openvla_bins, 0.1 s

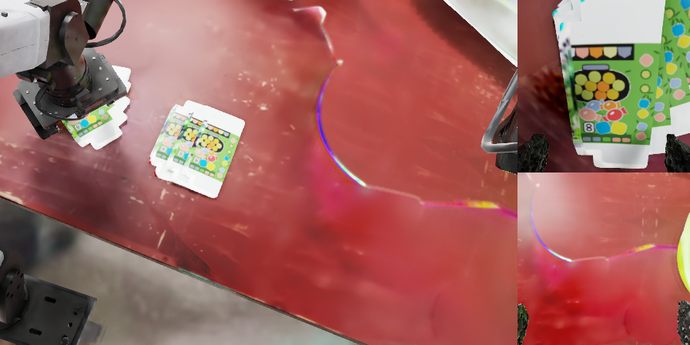R 270 -20 477, 0 -11 99, 95 31 3, 94. L -247 -84 709, -18 23 96, 81 -52 28, 74. Camera 705, 15 -34 -93

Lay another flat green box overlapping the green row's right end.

128 128 128 128 128 128 255 128 128 128 128 128 129 203
